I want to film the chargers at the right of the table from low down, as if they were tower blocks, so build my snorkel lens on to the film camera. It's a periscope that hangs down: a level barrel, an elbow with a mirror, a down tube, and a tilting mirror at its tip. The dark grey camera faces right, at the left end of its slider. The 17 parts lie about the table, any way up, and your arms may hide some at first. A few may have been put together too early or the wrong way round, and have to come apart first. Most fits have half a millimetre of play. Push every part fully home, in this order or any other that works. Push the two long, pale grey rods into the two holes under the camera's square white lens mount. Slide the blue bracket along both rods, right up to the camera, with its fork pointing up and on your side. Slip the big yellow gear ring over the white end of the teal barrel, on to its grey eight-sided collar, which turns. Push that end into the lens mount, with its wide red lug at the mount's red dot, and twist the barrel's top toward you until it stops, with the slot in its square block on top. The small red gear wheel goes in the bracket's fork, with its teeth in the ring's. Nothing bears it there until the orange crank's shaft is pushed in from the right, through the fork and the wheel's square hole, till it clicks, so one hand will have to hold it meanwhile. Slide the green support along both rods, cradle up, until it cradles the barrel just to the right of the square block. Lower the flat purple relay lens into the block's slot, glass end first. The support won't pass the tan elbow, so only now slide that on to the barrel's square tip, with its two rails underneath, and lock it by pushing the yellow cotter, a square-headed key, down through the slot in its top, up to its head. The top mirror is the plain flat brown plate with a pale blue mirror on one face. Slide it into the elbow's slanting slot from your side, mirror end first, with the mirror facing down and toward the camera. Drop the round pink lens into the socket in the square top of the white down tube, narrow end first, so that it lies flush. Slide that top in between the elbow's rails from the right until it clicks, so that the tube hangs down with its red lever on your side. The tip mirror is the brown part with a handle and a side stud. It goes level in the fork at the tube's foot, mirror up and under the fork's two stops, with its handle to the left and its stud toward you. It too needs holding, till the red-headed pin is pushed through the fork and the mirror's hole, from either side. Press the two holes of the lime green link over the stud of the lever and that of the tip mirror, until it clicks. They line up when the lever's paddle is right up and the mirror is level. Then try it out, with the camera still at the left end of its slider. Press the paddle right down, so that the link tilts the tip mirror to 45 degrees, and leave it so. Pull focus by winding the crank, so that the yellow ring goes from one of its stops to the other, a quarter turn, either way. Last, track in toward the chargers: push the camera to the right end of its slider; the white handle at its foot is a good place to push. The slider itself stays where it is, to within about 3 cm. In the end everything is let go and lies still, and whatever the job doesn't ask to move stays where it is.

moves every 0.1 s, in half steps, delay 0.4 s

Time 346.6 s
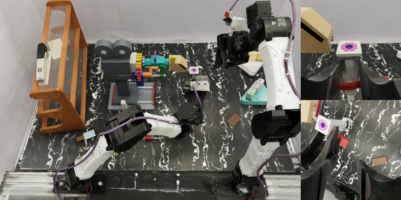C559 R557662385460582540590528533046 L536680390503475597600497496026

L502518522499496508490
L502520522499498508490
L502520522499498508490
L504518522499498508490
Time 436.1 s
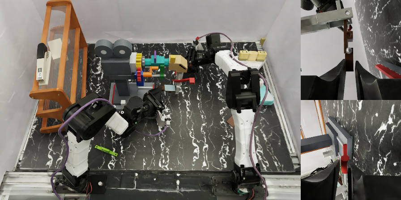C559 R523714421414546520547588499013 L506709391574516566480598499013

L502496498505498506490
L502496496503500506490
L504498496
hold
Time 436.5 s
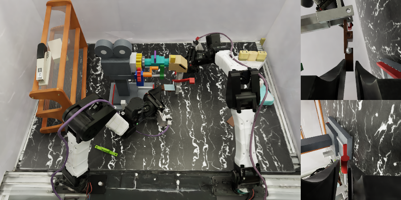C559 R523714421414546520547588499013 L505709391571516568478598500013

hold
L500506500
L500504500
hold
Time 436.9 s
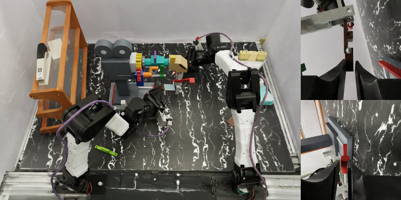C559 R523714421414546520547588499013 L505708391571516569476597502013

hold
hold
hold
L506502501
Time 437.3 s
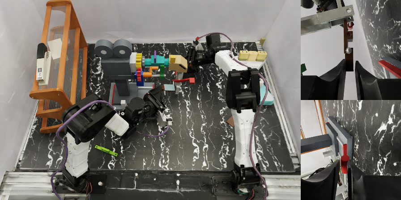C559 R523714421414546520547588499013 L505708391571517569476597501013

L512504501
L516504500
L516504502
L513504505
L509504509
L509504509
L509504509
L509504507
L509504507
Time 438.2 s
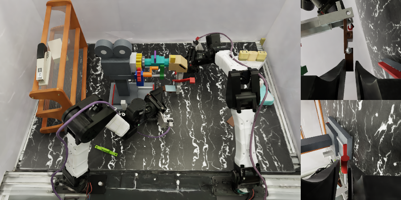C559 R523714421414546520547588499013 L506708390571517568475597501013

L507504505
L502502504
hold
hold
hold
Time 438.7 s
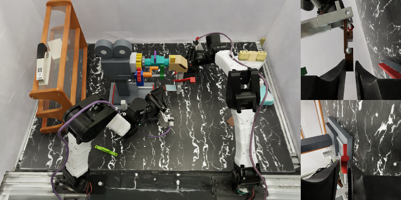C559 R523714421414546520547588499013 L507708390571517569475597502013

L499502494500498498490
L501504490500494498490
L501502490
L499502492
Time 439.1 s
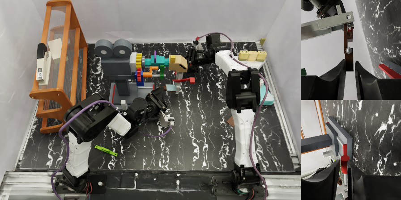C559 R523714421414546520547588499013 L507709391571517569475597502013

L495502494
L496502496
L497502494
L497502494
L497502494
